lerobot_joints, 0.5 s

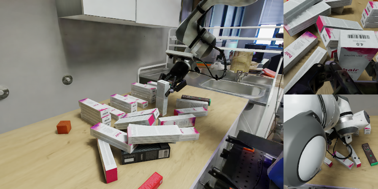R joints -21 8 2 -132 56 111 37, 488 22 135, 10 79 -60, 100 -8 6, 46. Camera 135 569 365, 62 -70 -35, -75 -66 2
{"j1.pos": -21.1, "j2.pos": 7.6, "j3.pos": 1.5, "j4.pos": -132.5, "j5.pos": 55.7, "j6.pos": 110.7, "j7.pos": 37.1, "grip.pos": 52}

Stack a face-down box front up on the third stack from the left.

{"j1.pos": -12.8, "j2.pos": 4.9, "j3.pos": 7.8, "j4.pos": -124.9, "j5.pos": 35.1, "j6.pos": 127.9, "j7.pos": 25.5, "grip.pos": 7}
